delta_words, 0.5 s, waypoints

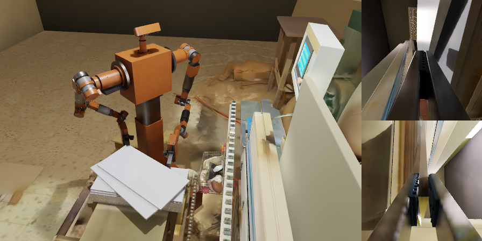R -337 1097 1321, 35 1 -94, -1 -100 -1, 9. L -67 1082 1146, -17 14 -98, 2 99 14, 0. Camera 1195, 0 56 83, 100 0 0

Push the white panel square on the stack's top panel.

R down 5 tipnear 1 close 9 L left 7 down 12 away 3 tipaway 1 ccw 1
